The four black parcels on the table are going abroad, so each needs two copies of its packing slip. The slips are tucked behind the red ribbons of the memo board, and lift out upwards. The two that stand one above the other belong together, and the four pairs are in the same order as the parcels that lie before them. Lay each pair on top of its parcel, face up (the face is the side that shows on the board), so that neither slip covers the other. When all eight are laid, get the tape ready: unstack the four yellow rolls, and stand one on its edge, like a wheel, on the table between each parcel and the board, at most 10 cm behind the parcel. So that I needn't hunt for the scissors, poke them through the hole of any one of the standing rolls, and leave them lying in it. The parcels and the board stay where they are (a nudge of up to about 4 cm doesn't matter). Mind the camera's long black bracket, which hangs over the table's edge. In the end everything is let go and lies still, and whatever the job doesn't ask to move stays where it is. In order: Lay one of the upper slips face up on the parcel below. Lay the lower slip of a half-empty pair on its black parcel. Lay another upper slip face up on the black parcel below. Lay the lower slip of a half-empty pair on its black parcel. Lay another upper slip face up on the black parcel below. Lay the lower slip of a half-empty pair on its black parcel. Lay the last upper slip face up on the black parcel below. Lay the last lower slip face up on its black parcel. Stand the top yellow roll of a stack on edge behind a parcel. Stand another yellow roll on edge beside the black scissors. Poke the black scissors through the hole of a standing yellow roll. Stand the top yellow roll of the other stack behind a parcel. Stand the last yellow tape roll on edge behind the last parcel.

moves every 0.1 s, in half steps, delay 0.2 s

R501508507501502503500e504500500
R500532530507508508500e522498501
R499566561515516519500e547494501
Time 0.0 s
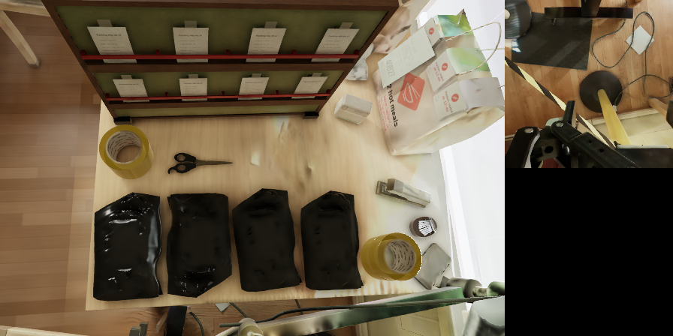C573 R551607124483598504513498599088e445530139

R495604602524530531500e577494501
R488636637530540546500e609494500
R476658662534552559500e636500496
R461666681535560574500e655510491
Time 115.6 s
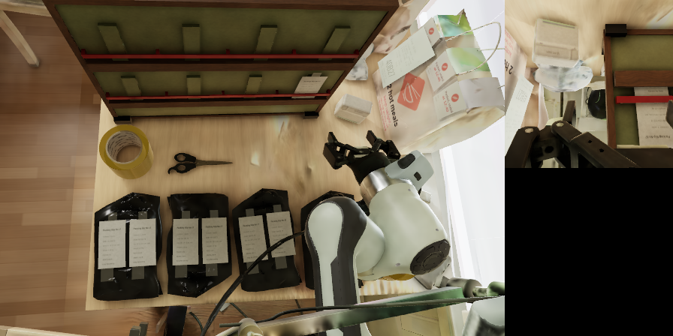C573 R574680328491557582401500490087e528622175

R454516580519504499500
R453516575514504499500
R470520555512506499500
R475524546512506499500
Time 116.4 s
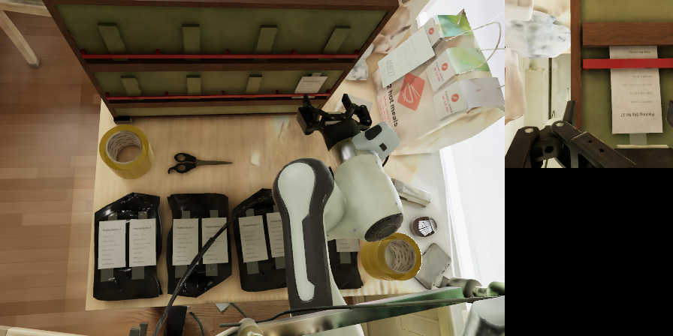C573 R560676346490543590401499489087e520626187

R491528520502506496500
R495528518504506497500
R493530517504506497500
R490532518504506497500e474506527
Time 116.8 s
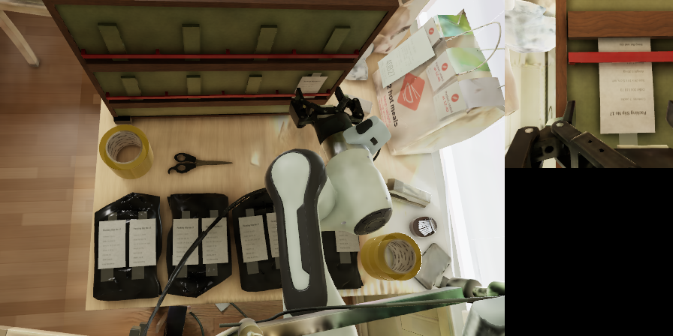C573 R557675349489541590401499489087e518626189

R490530518504506497500e474506527
R489530517502504496500
R494524515498504495500
R501522510498504495500
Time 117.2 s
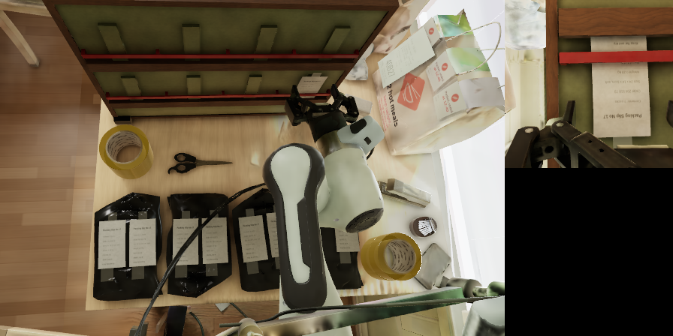C573 R554676351489539592401499489087e517626191

R506522506497504496500
R507524504497506496500
R507524504497504496500
R507524504497504496500
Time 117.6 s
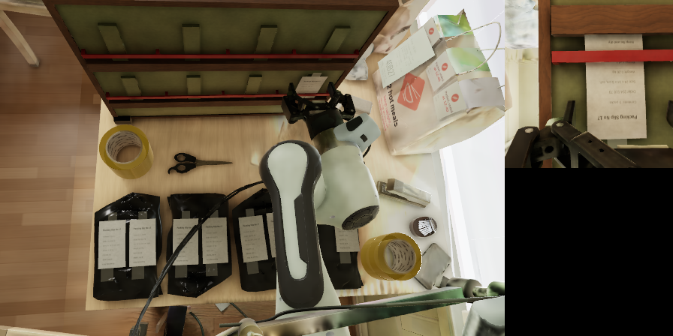C573 R554676351489538592401499489087e516626192

R504520505
R503514504
R501510503
R502506501
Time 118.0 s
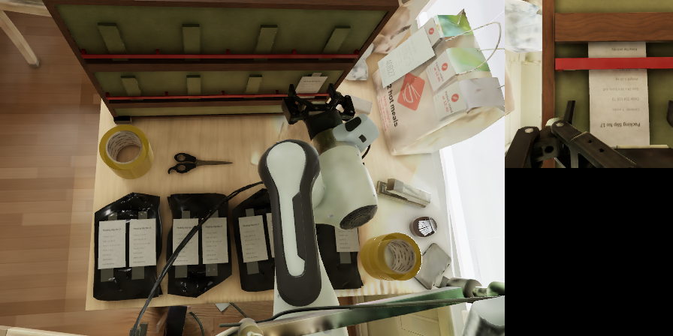C573 R554678352491540591400500490087e515626193

R503504499
R502504496
hold
hold
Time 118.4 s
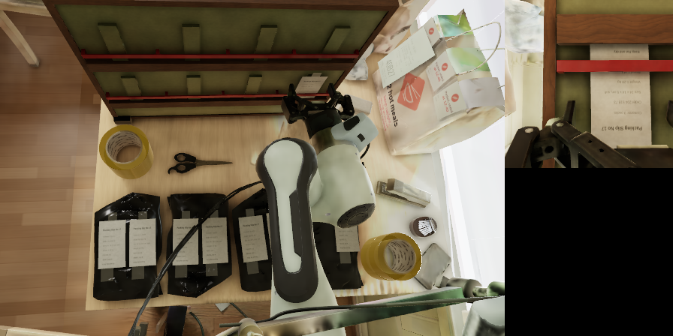C573 R555679352492540591400501491087e514627194

hold
hold
R500496500
R500496500
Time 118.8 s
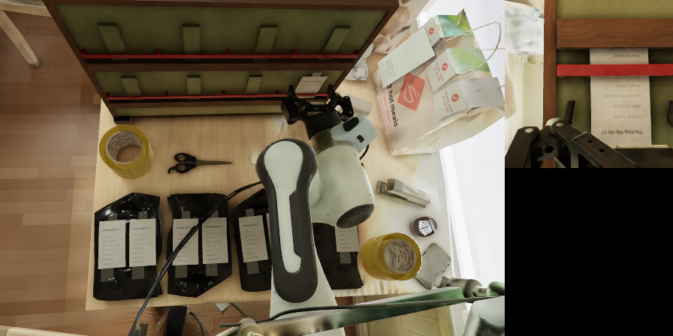C573 R554680352492540591400500491087e514627194

R500496500
hold
hold
hold
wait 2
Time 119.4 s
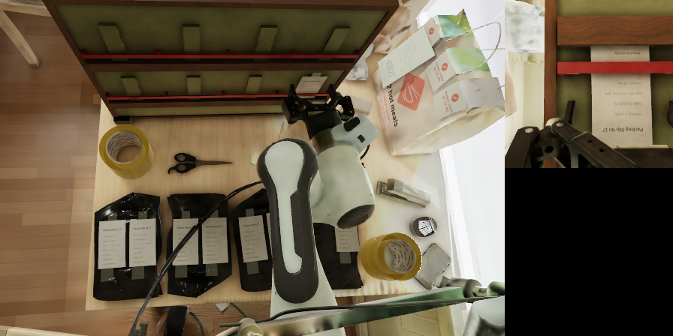C573 R555679352492540591400500491087e514627194

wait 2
R498500499500500500460
R498500499500500500460
R498500499500500500460
R498500499500500500470
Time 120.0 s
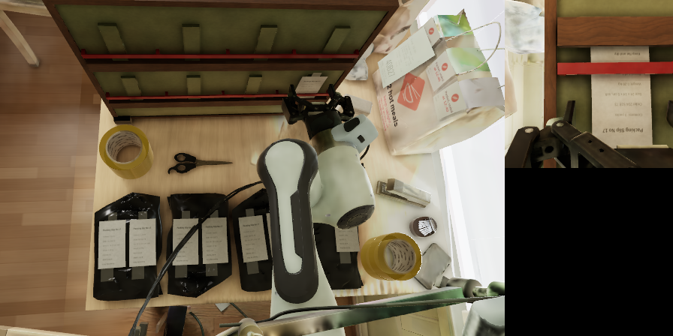C573 R555679352492539592400500491073e514627194

R498500499500500500485
R498500499500500500487
R498500499500500500487
R498500499500500500487
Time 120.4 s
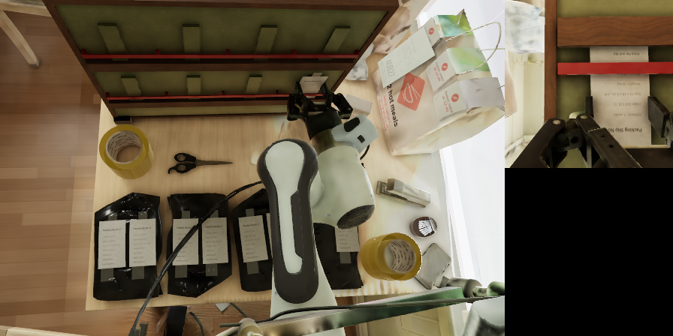C573 R555679352492539592400500491056e514627193

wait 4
R500468491507500499490
R502436480516500500490
R502412458518498501490
R504404438518498501490
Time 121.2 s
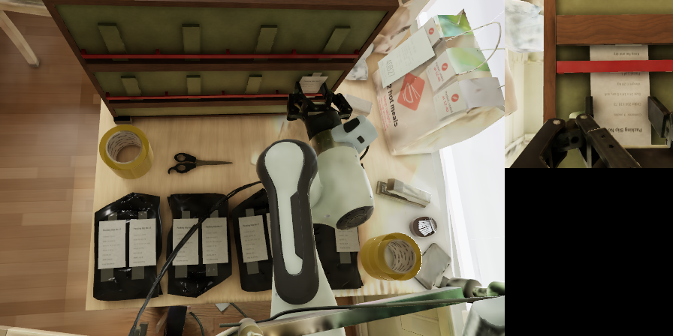C573 R555676352493537593400500492056e517626191

R500432445509496500490
R492462459
R486486479
R487498495
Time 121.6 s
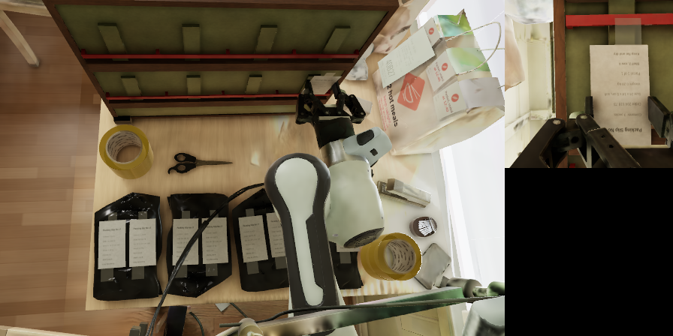C573 R557665344492529596400499492056e524625182

R490504501
R495506502
R501506503
R504504502
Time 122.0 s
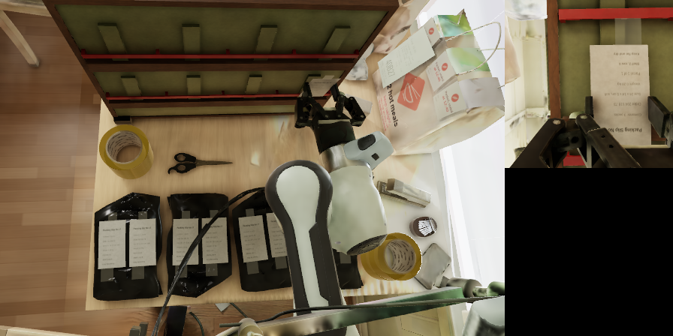C573 R555664344491528595400499491056e526623180

R504502502
R504500502
R504500502
R504502502
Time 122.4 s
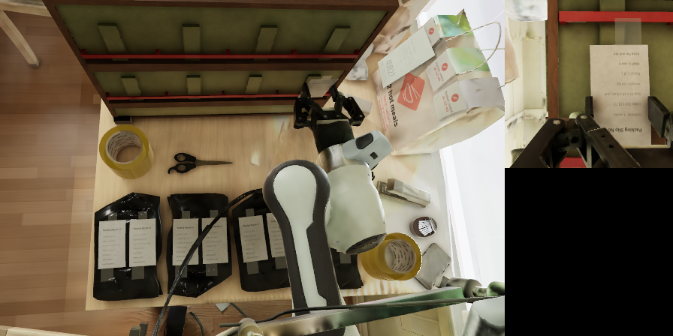C573 R555664344491530595401502490056e526622180

R504502502
hold
hold
hold
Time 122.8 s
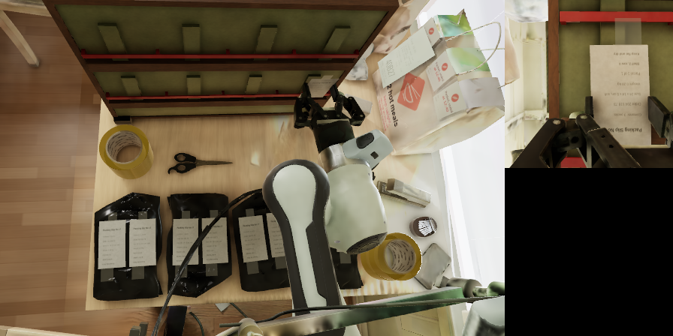C573 R555664343491530595400500490056e526622180

hold
hold
hold
hold
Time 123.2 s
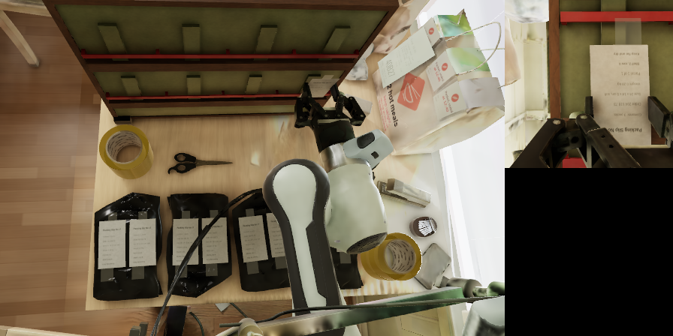C573 R555664344491530595400500491056e526622180

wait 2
R496500498e502506496
R488496496499492502490e505504491
R477494492496486503490e509502484
R466492484491476504490e514498474
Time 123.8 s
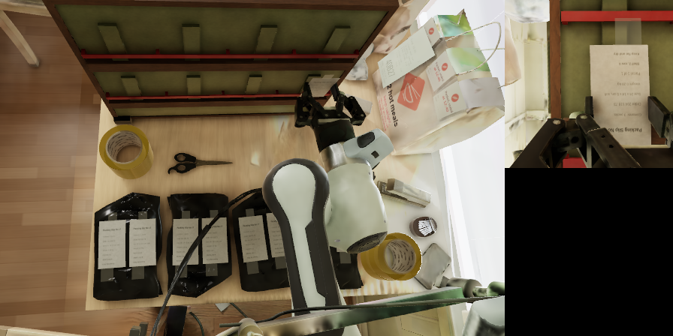C573 R555664344491530595400500491056e525622180

R460490469485468506490e523494462
R456492451479464505490e528492452
R457500432471462503490e531488442
R462514411463464501490e533486436
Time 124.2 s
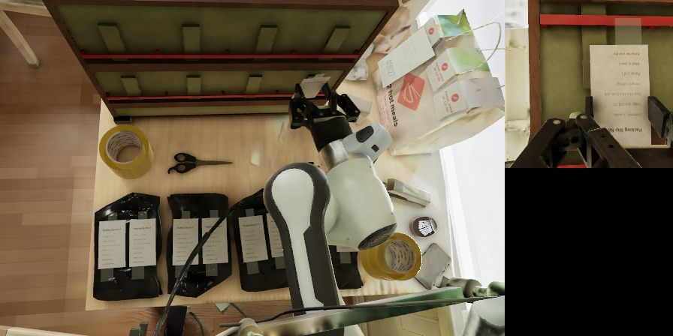C573 R549665342478537590403498478056e527622178

R466528391455466499490e534482429
R476542371447472497490e534480425
R492550355442478494490e532478424
R512554343438486489490e530478423
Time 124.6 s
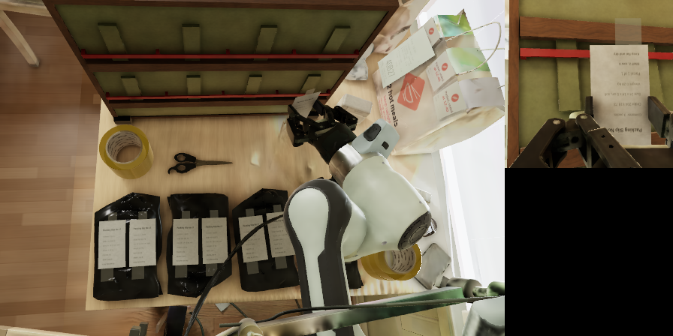C573 R546671329465557574407491463056e531620171

R529554336438492485490e527478426
R542548338441500484490e523478428
R549538347446504482490e519480435
R546528364454506484490e515482442
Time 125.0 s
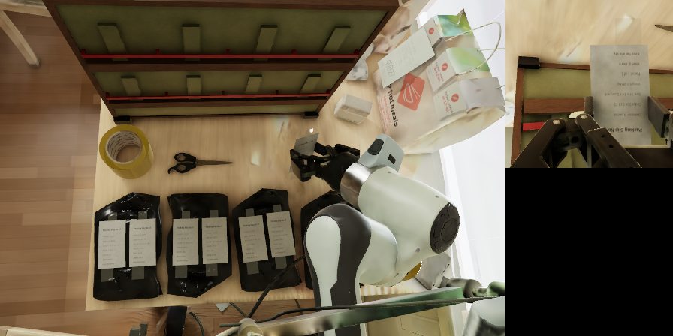C573 R552683307468581549408485465056e534618163

R536514388464504487490e512484452
R520502420476502489490e509486462
R503490452488500493490e506490472
R491484475493498496490
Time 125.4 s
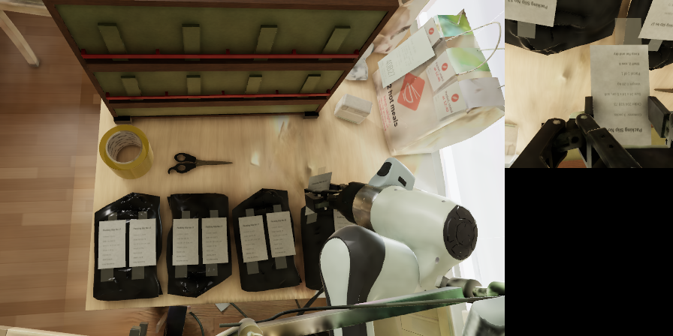C573 R561689290476592532405484473056e535617157

R484482482
R485482485
R487482486498494499490
R487482486501494498490
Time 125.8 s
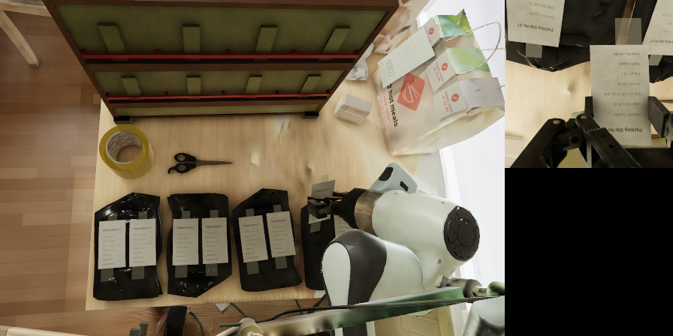C573 R561690288477593530405484475056e536616156

R491484488
R492488489
R496494491
R497500496
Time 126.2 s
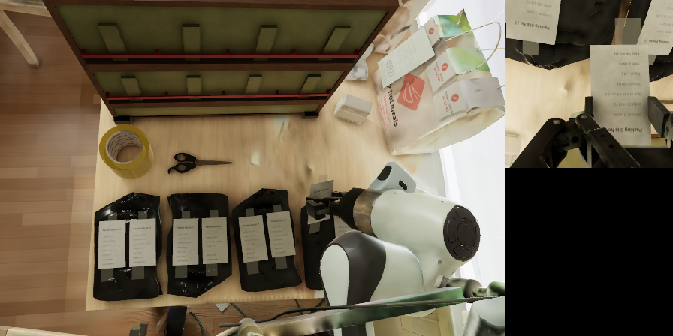C573 R560688287477593529405485473056e536616155

R499502502
R500502504
R502502505
R502502505
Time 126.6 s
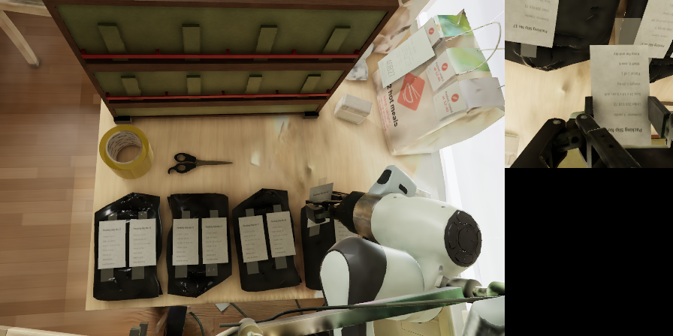C573 R560687286477593529405485472056e536616153

R502502505
R502502505
R502502505
R502502505
R502502505
R502502505
R504502505
R504502505
R505502503
R504502502
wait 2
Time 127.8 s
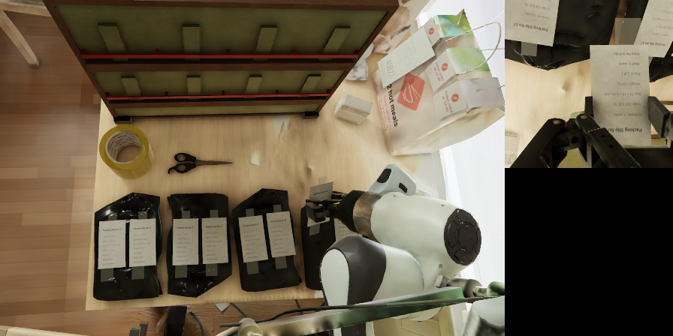C573 R560687286477593529405485472056e536616154

hold
R500514496494500499490e498506508
R503542481477506492490e494516524
R513578459456514485490e487532545
R521604441442524478490e479548564
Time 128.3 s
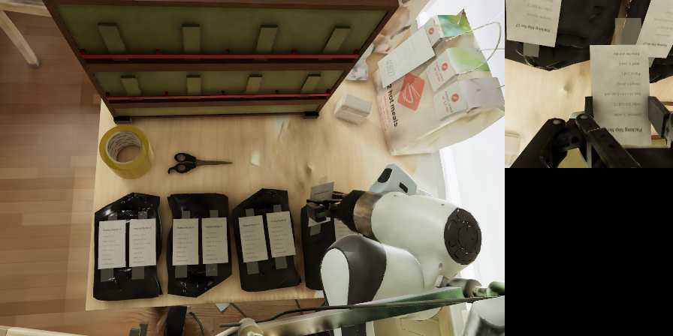C573 R561689285480594526405487473056e536616156

R525610432436532475490e473560574
R525598432441534475490e471564571
R518572446457530483490e473554554
R506540467476522494490e483536532
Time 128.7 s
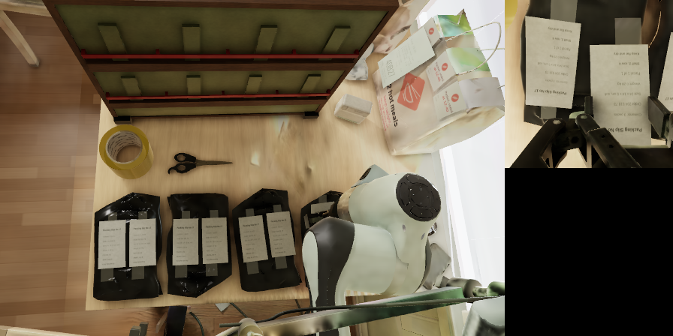C573 R566702275496600499401496485056e534619162

R500516484490514501490
R499500488496508503490
R498494492
R494496494
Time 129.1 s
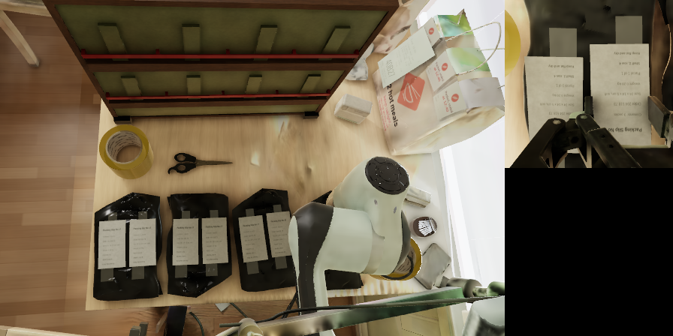C573 R568710271502599484400501495056e531624168

R491498495
R492500498
R492502498
R494504499
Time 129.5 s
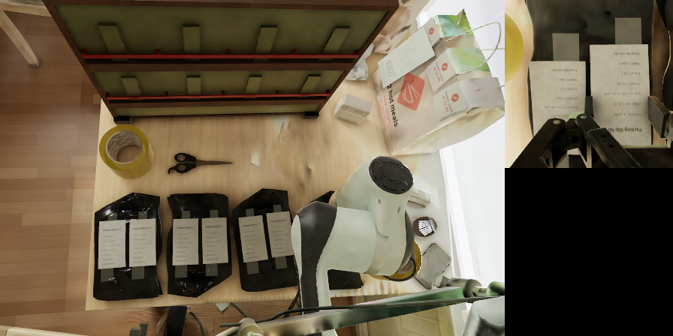C573 R568708270501599483400501497056e531624168

R496504500
R496502498
hold
hold
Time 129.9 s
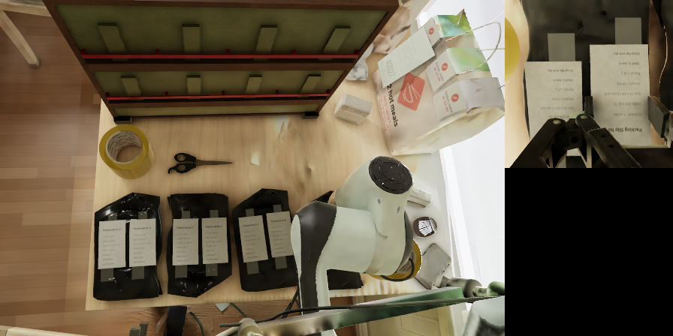C573 R567709270501599483400500497056e531625168

hold
hold
hold
hold
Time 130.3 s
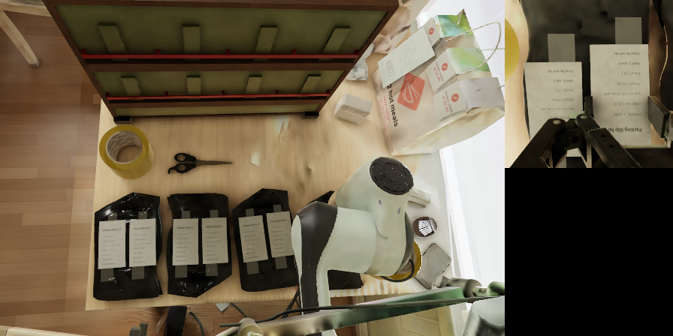C573 R568709270500599484400500497056e531625168

hold
hold
hold
hold
hold
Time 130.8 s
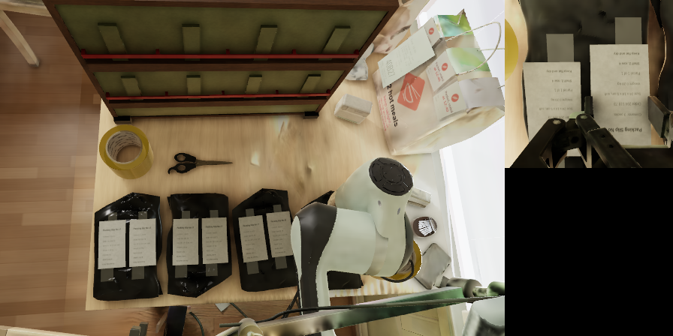C573 R567709270500599484400500497056e531625168

hold
R502498501500500500514
R502498501500500500509
R500494500512510495509
R500492500523522492500e524472438
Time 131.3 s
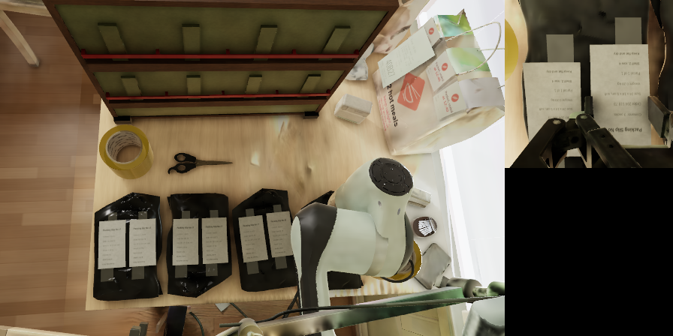C573 R567709270500599484400500497062e532625166

R501488498533528489500e531466412
R504488488534532487500
R509482475533532489500
R513474473532532488500
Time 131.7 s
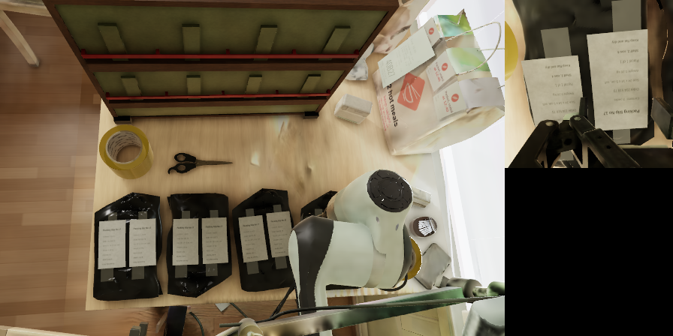C573 R568708272504600498401504511065e534625158

R525472475534532484500e519440410
R531472476532532483500e514428419
R546470470529534479500
R558464463528534479500
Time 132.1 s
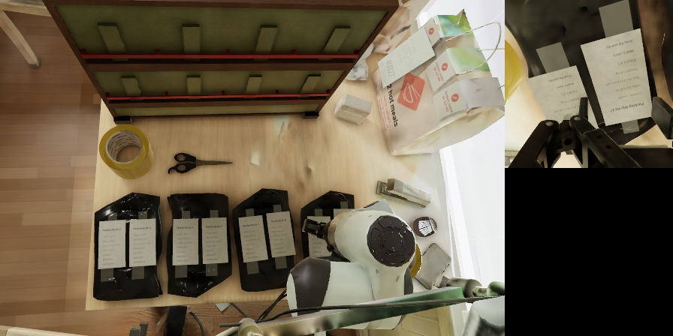C573 R569705271509598518405503530065e537624144

R570460463529534479500
R576460464530534482500e502426446
R586464463529534484500e500424457
R598464458526532482500
